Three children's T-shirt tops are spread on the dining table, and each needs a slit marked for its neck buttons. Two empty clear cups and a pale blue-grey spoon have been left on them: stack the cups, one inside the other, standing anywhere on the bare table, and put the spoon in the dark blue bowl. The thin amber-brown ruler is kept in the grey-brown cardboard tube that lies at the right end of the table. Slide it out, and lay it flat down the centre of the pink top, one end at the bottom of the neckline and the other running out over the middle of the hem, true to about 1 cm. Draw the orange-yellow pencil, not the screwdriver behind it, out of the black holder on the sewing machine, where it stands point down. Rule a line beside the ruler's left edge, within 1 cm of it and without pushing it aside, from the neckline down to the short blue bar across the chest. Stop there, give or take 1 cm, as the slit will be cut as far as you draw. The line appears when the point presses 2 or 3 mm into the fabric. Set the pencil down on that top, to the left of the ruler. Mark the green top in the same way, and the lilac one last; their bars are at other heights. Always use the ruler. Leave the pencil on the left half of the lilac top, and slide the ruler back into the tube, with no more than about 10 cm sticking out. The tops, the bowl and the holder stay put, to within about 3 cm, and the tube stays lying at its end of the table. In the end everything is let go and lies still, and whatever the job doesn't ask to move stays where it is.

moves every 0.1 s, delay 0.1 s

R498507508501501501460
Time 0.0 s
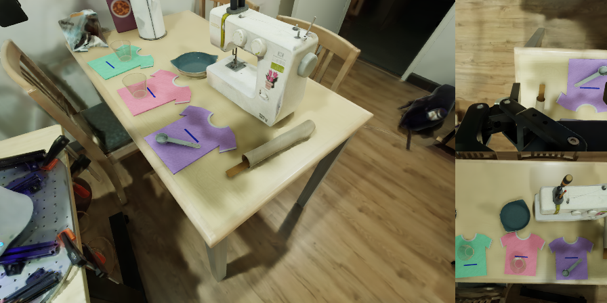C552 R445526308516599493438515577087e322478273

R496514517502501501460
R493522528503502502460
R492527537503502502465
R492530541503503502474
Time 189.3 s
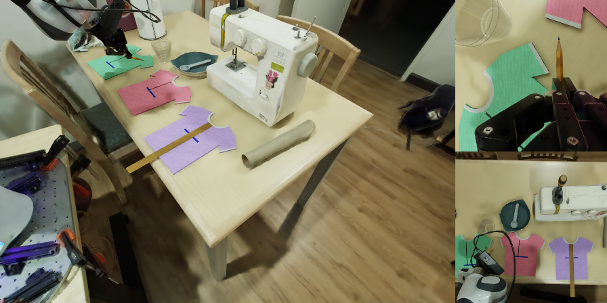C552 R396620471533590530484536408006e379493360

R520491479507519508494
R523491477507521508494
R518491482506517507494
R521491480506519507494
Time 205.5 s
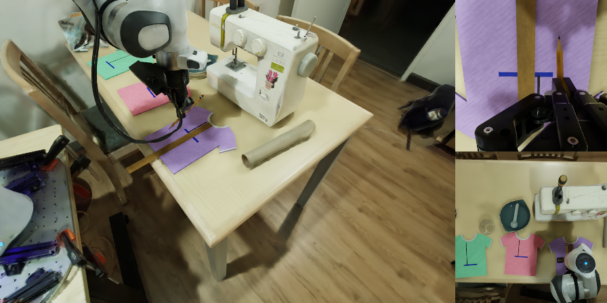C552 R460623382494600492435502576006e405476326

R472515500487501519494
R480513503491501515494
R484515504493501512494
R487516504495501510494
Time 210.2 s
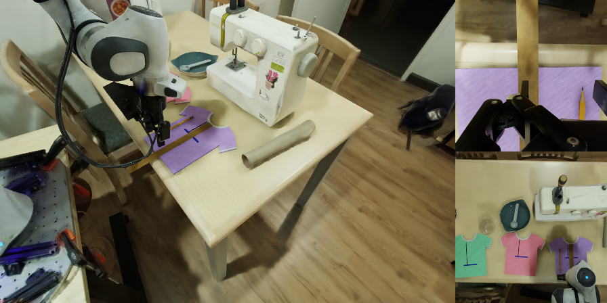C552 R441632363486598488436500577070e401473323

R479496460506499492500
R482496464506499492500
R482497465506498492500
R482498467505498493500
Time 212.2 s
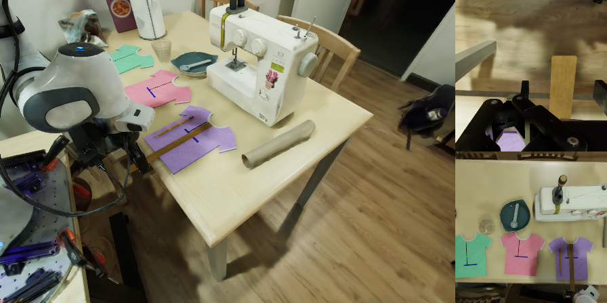C552 R432638344500600499435501576070e400471320

R497500499
R498500499
hold
hold
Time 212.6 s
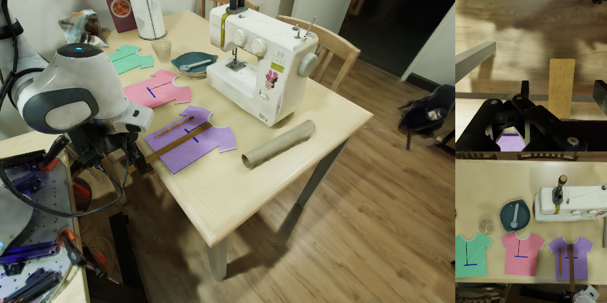C552 R431638344499600499435500576070e400472320

hold
hold
R500499500501500499460
R500499500501500499460
R500499500500500500460
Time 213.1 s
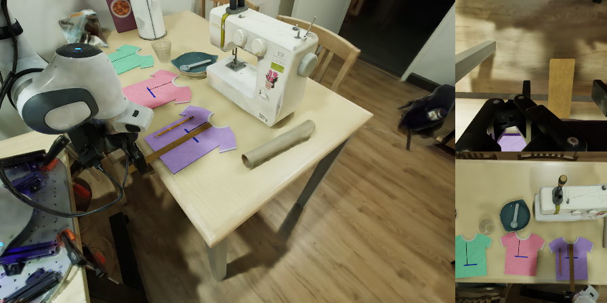C552 R431638344500600499435500576063e400472320

R500500500500500500460
R500500500500500500460
R500500500500500500461
R500500500500500500470
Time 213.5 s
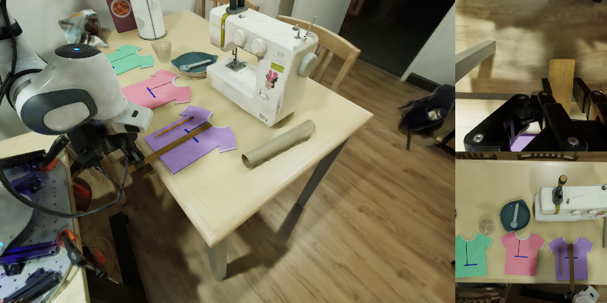C552 R431638344500600500435500576030e400472320

R500500500500500500475
R500500500500500500475
R500500500500500500475
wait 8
R500493500
R500486500
R504478489
R507473477500502500490
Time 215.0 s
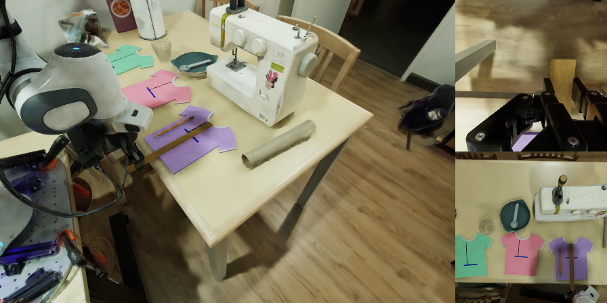C552 R432638344500600500435500576025e400471319

R511476463
R514482453500502500490
R514488449499502501490
R509493461
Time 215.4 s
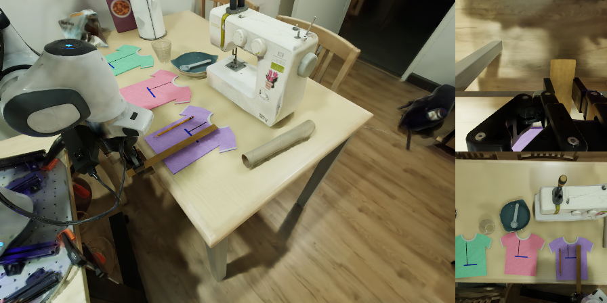C552 R435633337501600500438500578025e396468312

R509496463499501501490
R510497461500501501490
R512498456500502501490
R515500451
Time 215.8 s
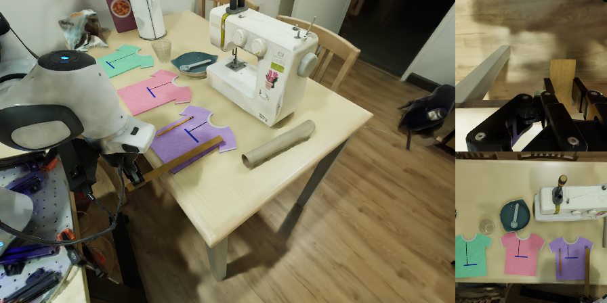C552 R439632325501600500440501580025e397467307

R514502454500502501490
R512504460500502501490
R513505467
R514507473
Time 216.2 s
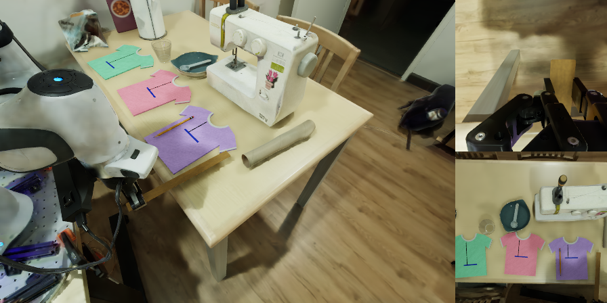C552 R443632310500600500443501582025e398467301

R515507478500500501490
R514508482
R511507486
R511506491
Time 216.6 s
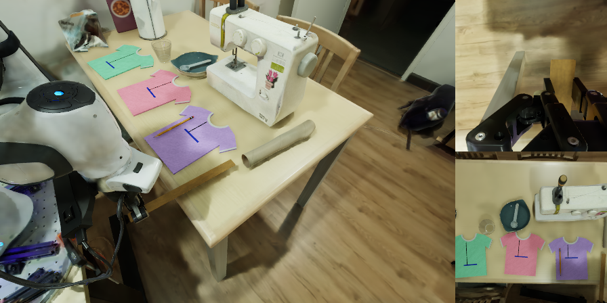C552 R445633305500600499444501583025e400468299

R512505495
R513504498
R514504499
R513505499
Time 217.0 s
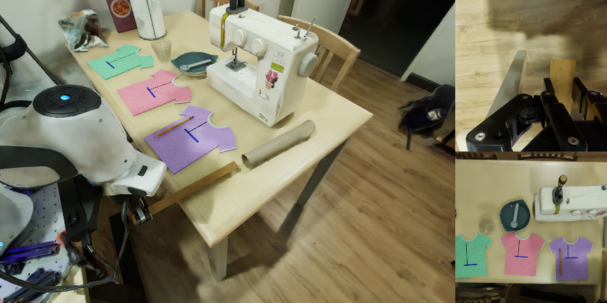C552 R448634304501600499445501583025e402469299

R511505499
R508504499
R505504499
R503503499
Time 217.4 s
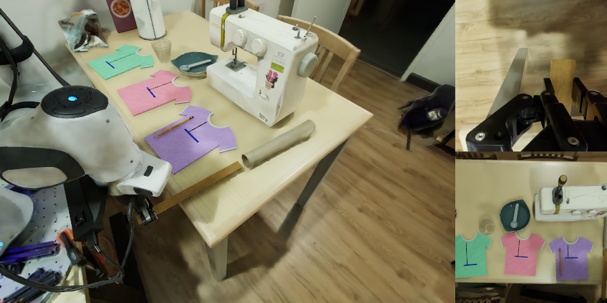C552 R450634304501600499445501583025e404469299

R503503499
R503502499
R503502499
R502502500
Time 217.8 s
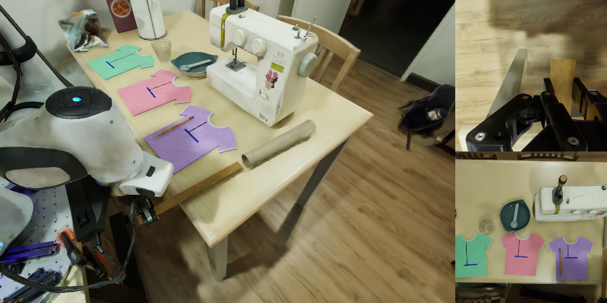C552 R451635304500600499444501583025e404470299

hold
hold
hold
hold
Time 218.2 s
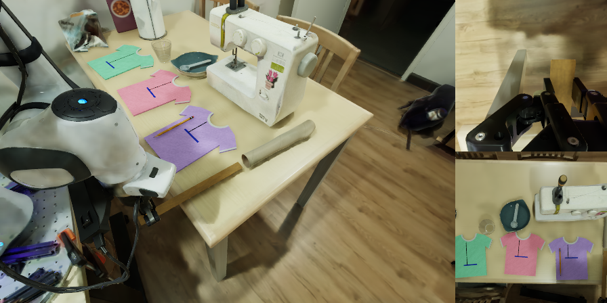C552 R451635304499600500443500582025e405470298

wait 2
R502499500
R504499501
R509499503500501499490
R512500505
R517501510
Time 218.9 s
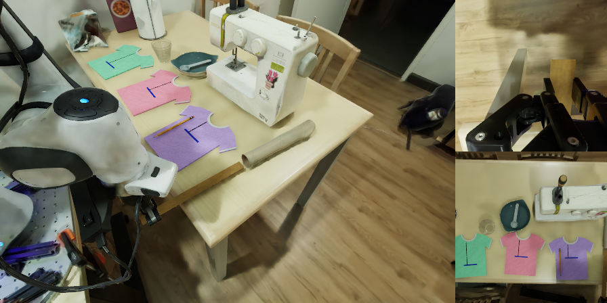C552 R453635304500600500444500583025e405470299

R520502514
R523503517
R525504519500502501490
R529504523500503501490
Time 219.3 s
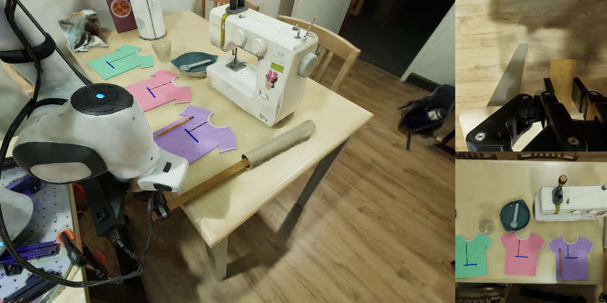C552 R458635307500600500443500582025e407471299

R532505525500503501490
R535505528
R536505529
R537505529
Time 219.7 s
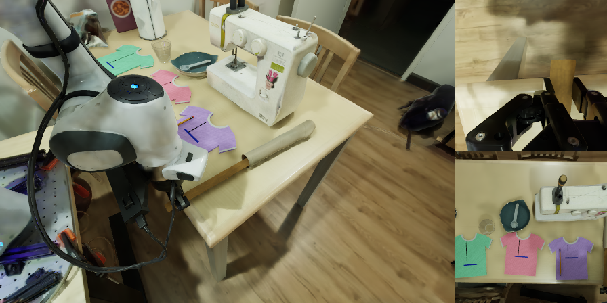C552 R467635313500600500443500582025e411473301

R537505528
R537505528
R537505528
R538505528
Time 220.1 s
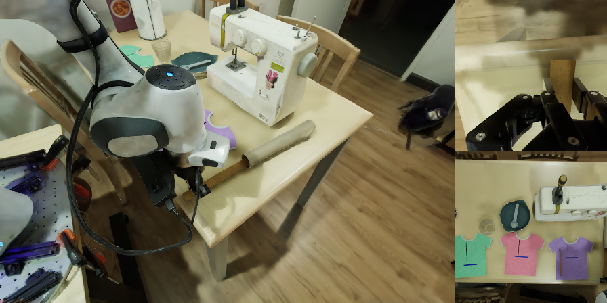C552 R477635320500600501443499582025e414476304

R538505527
R538504527
R538504527
R528504520
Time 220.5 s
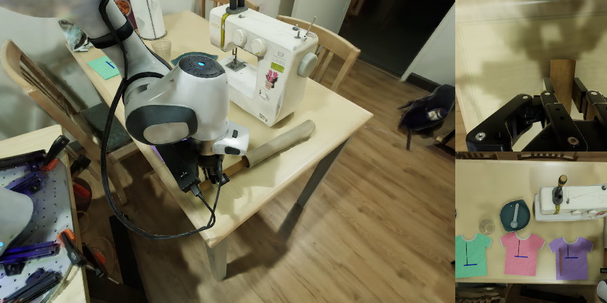C552 R489635329500600501443499582025e419480307

R526505518
R524505517
R523504516
R518503513
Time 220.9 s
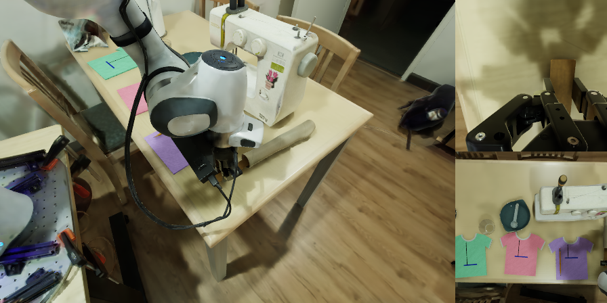C552 R496635334499600501443499582025e423484309

R515503512
R513502510
R513502510
R512502509
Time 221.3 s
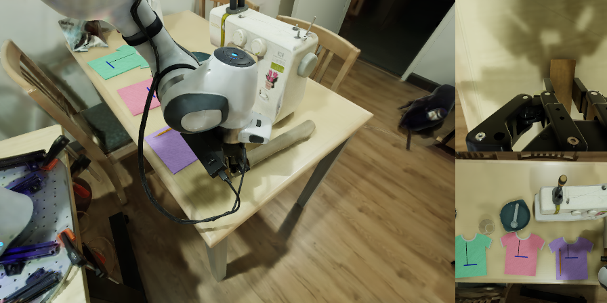C552 R500635337499600501443499582025e425486310

R511502509
R510502509
R510502508
R509502508
